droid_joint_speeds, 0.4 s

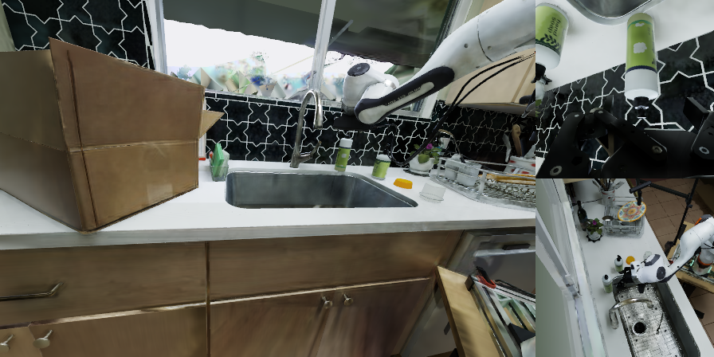R joints -21 19 -13 -93 -47 136 78, 499 592 454, 74 9 -67, -13 99 -1, 88. Camera -515 418 510, 81 49 -33, 54 -83 10

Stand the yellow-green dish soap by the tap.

[-0.02, 0.00, 0.02, 0.01, -0.01, 0.00, 0.00, 0.00]
